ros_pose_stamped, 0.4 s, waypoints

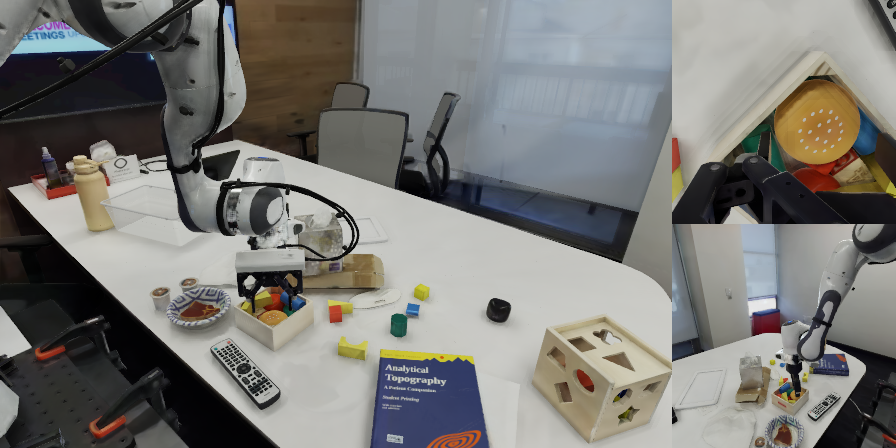R 531 3 68, -6 -4 -100, -71 70 1, 77. Camera 35 -599 642, 69 58 -43, 64 -77 -1
pose: {position: {x: 0.5306, y: 0.0029, z: 0.0682}, orientation: {x: 0.385, y: -0.922, z: 0.008, w: 0.038}}
gripper: {position: 0.0767}

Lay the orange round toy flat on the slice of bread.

pose: {position: {x: 0.5342, y: 0.0057, z: 0.0370}, orientation: {x: 0.384, y: -0.923, z: 0.010, w: 0.033}}
gripper: {position: 0.0765}
